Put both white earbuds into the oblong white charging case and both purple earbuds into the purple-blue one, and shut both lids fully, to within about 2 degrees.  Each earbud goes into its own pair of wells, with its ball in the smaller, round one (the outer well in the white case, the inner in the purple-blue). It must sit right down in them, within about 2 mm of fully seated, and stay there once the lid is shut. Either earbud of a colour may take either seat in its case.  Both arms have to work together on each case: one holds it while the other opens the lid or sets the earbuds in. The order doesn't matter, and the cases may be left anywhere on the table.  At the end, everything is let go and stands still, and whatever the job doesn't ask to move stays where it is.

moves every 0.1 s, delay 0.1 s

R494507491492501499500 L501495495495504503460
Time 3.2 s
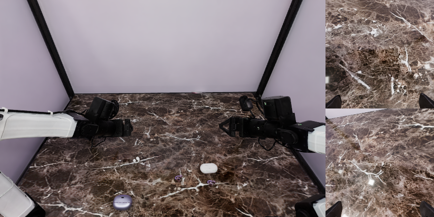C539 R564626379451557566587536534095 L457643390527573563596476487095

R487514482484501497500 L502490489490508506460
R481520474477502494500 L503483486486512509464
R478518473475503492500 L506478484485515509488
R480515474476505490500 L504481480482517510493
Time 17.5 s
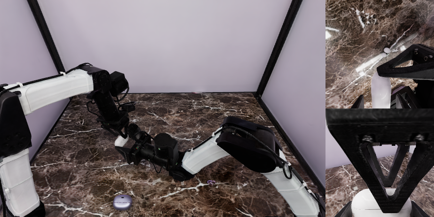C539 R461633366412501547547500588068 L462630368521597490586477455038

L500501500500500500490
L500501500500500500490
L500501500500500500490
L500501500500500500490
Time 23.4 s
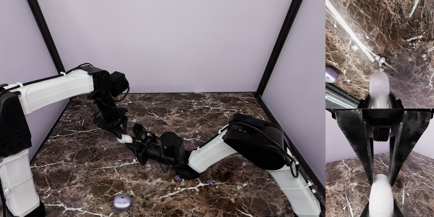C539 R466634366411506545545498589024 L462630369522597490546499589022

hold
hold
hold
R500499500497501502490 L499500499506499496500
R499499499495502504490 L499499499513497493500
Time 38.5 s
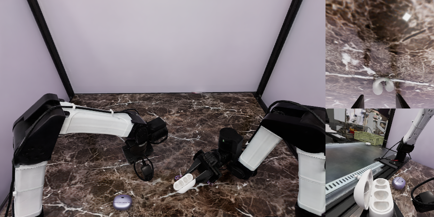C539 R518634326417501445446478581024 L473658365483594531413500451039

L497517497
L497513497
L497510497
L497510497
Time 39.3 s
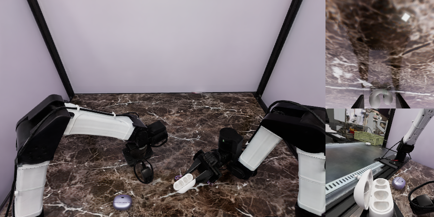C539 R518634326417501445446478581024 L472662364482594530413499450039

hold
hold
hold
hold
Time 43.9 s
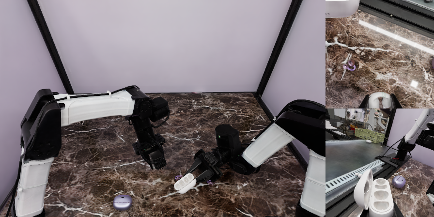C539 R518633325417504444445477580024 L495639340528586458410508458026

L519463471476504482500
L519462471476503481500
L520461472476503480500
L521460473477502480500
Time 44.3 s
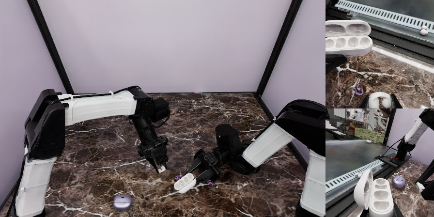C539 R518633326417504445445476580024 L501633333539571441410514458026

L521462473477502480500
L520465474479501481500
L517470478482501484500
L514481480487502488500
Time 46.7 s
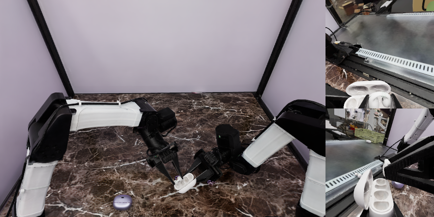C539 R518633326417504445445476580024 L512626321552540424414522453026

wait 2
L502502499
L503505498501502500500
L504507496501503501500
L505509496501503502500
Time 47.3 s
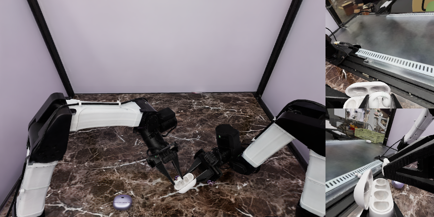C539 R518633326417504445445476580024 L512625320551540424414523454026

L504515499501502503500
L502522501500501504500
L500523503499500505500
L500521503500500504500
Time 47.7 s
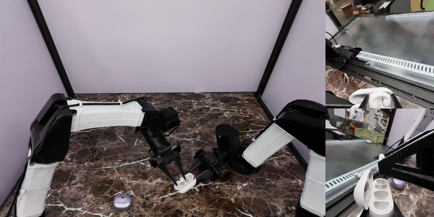C539 R518633326417504445445476580024 L514625319550540423414524456026

L500518503500500504500
L500517503500500504500
L499517503500500504500
L499517503500500504500
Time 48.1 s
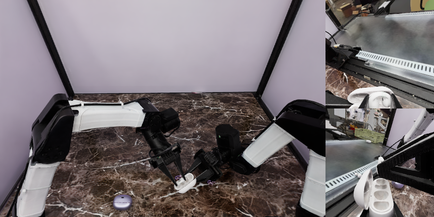C539 R518633326417504445445476580024 L514626319550540423413524456026

L499514502500500504500
L499510502
L499505501
L499502501
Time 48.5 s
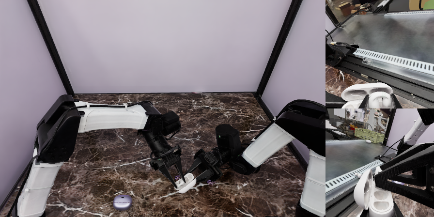C539 R518633326417504445445476580024 L514629320549540422413522456026

L499502501
L499502501
L499502500
hold
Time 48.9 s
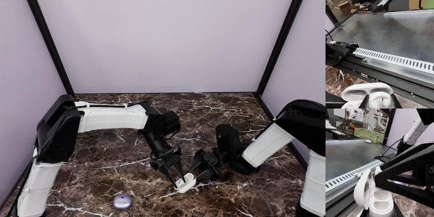C539 R518633326417504445445476580024 L514629320549541423413522456026

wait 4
L499500501
L497498502
L498499502
L498501502
L499500502
L499500502
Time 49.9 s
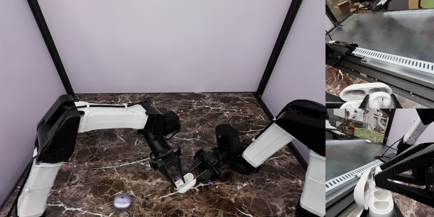C539 R518633326417505445445476580024 L513629320548541423412521457026

L499500502
L499500502
L499500502
L500500502
L500500502
L500500502
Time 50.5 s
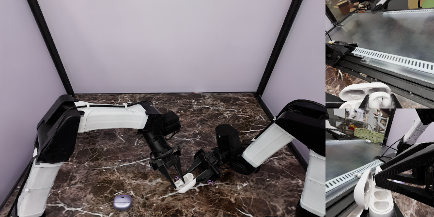C539 R518633326417505445446476580024 L513629320548542423412521457026

L500500502
hold
hold
hold
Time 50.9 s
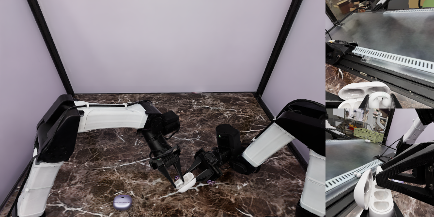C539 R518633326416504445446476581024 L513629320548542423412521457026

hold
L503498500
L504496501
L504497502
L503499501
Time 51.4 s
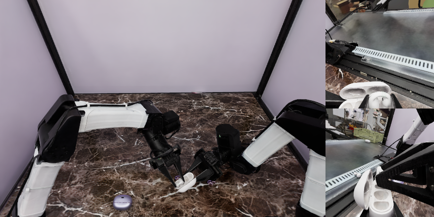C539 R518633326416504445446476581024 L513629321548542423412521457026

hold
hold
hold
hold
L501500500500500499514
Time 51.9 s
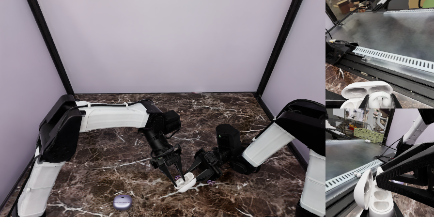C539 R518633326416504445446476581024 L514629321548542423412520457026

L501500500500500499508
L501500500500500499505
hold
hold
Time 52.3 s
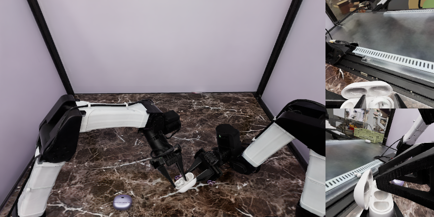C539 R518633326417504445446476581024 L513629321548542423412520457035

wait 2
L497495503
L494490507
L487482511500500503505
L482474514501500507505
L479477502502499515500
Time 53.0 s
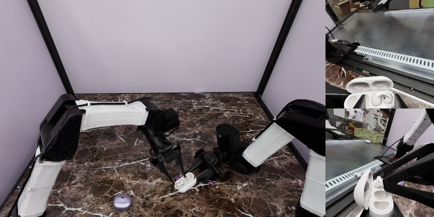C539 R518633326417504445446476580024 L512626325549543424413521456039

L478485488503499522500
L477493477504498527500
L478489474506497529500
L478484472508495528500
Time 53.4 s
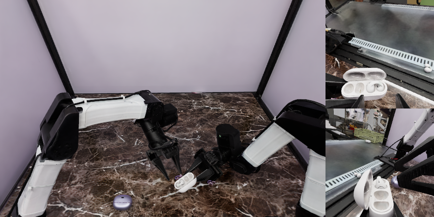C539 R518633326417504445446476580024 L509627323540554426411505455039

L478481474509492527500
L478483476511488525500
L477487476512484524500
L477493477513481523500
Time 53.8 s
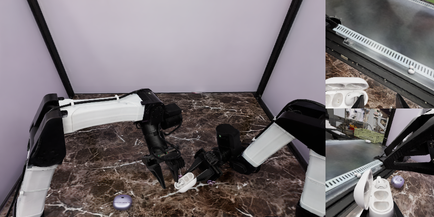C539 R518633326417504445446476580024 L504625315530568433415487449039

L481495480514480520500
L485498482515478517500
L486502484515477515500
L487505484516475513500
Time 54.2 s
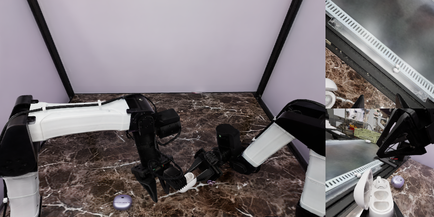C539 R518633326417504445446476580024 L499626309524580444426478437039

L488507485516475511500
L490509487517473509500
L491512488517473507500
L492515489517472505500
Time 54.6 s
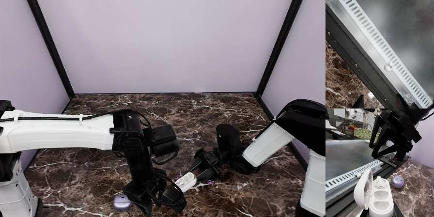C539 R518633326417504445446476580024 L493632301520591462445478419039

L493516489517471503500
L495518490516470500500
L497518491515469496500
L499517492513468491500
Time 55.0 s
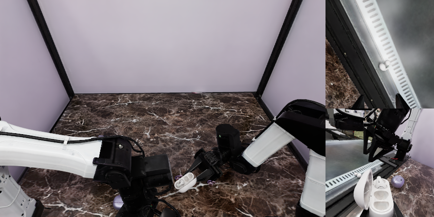C539 R518633326417504445446476580024 L488640295517596478463485408039

L501515493512468487500
L507505497509474486500
L510502498506476484500
L512500499505478484500
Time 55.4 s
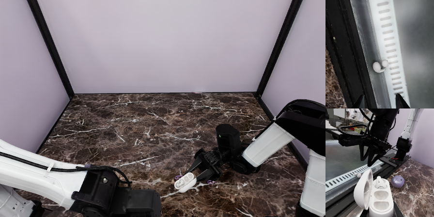C539 R518633326417504445446476580024 L484649289523597493485496401039

L508502498504479484500
L508497497503484486500
L510494498502486486500
L511493500502487486500
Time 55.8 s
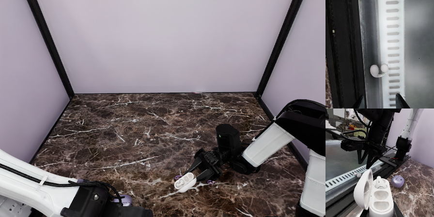C539 R518633326417504445446476581024 L483653288529596498498499400039

L508494499502488487500
L506495497502489488500
L507494498502489488500
L508493499502489487500
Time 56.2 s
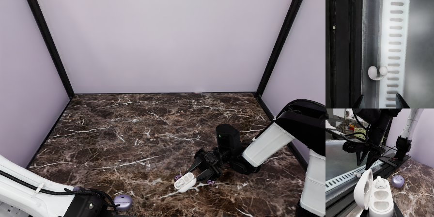C539 R518633326417504445446476581024 L483656287533594502507500400039

L508492500501490488500
L508490501501492489500
L509488502501494490500
L509487502501496491500
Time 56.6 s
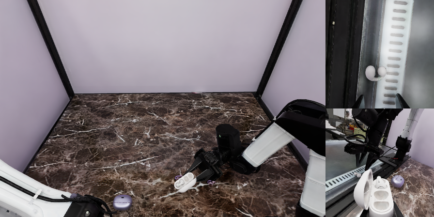C539 R518633326417504445446476581024 L483657286536593504513500401039

L508487502502497491500
L506488502502497492500
L506488502502497492500
L505489502501498494500
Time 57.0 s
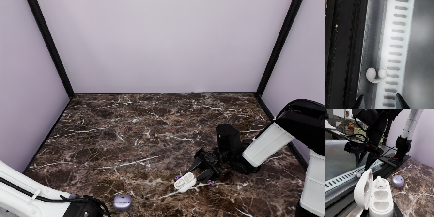C539 R518633326417504445446476581024 L484656286540592506515500401039

L505493502501498496500
L502498501
hold
hold
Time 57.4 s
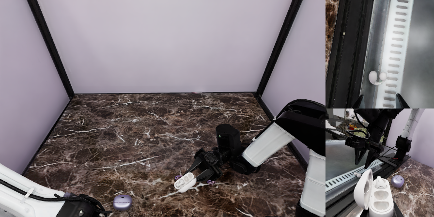C539 R518633326417504445446476581024 L485654287543590507517500401039

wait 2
L503507501
L507512502
L509516503
L508519503
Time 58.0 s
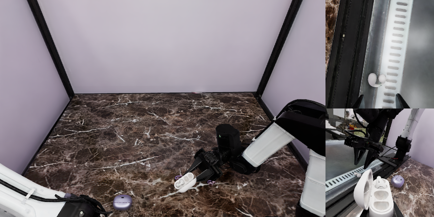C539 R518633326417504445446476581024 L486655286544590507517500401039

L507516504
L507513504
L505513503
L504514502
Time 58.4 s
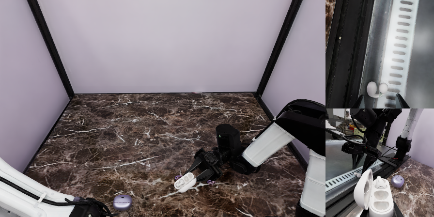C539 R518633326417504445446476581024 L488658287544589508518500402039

L502515502500501501500
L501513501
L500510502
L501507502
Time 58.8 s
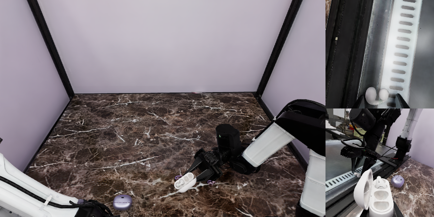C539 R518633326417504445446476581024 L489660287544589508518500402039

L501506502
L500507502
L499507502500501503500
L499506502
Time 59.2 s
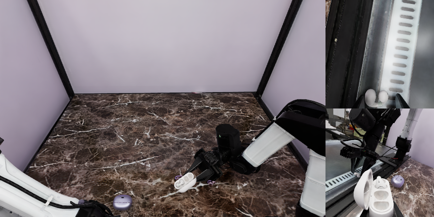C539 R518633326417504445446476581024 L489661287545589508518500402039

L499503501
L499502500
L499502499
L499502499
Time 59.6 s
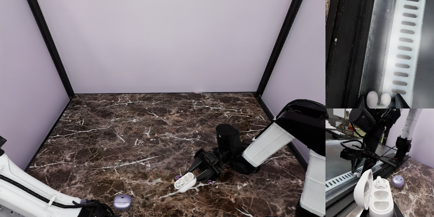C539 R518633326417504445446476581024 L489661288544589508517500402039

L498502499
L499502500
L498502500
L498502500
L498502500
L498502500
L498502500500500501495
L498502500500500501495
L497502500500500501494
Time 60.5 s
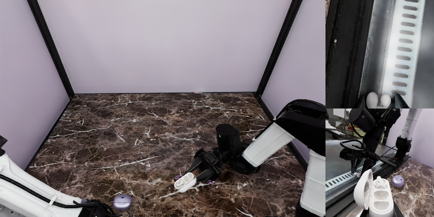C539 R518633326417504445446476581024 L490661288544589508517500401037

L497502500500500501494
L497502500500500501494
L497502500500500501494
L497502500500500502494
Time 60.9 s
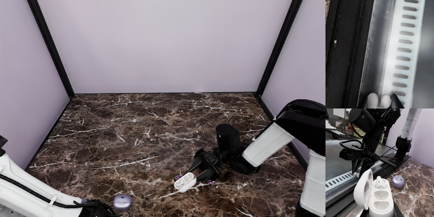C539 R518633326417504445446476581024 L490661288544589508517500401029

L497502500500500502494
L496502500500500502494
L496502500500500501495
L496502500500500502495
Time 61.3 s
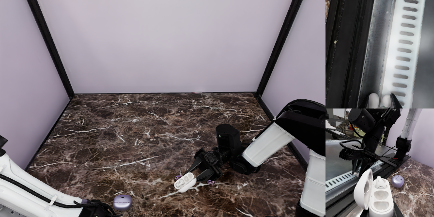C539 R518633326417504445446476581024 L490661288544589508517500401026

L496502500500500501507
L497502500
L497502500
L497502500
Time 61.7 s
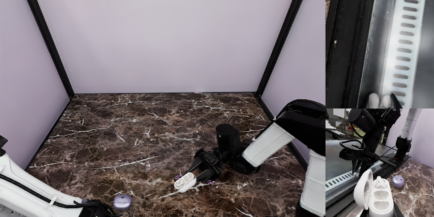C539 R518633326417504445446476581024 L490661288544589508517500401026

L497502500
L497502500
L497502500
L497502500
L497502500
L497501500
L497501500
L497501500
L497502500
L496487501499499502500
L494473503497497503500
L492464507491492505500
L493456512486487505500
L503450514482482501500
L508447513481480498500
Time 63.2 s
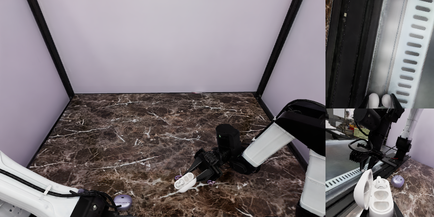C539 R518633326417504445446476581024 L481657292529596503527495404026

L508448510480480497500
L507449509480480496500
L508450510480480495500
L509450510480480495500
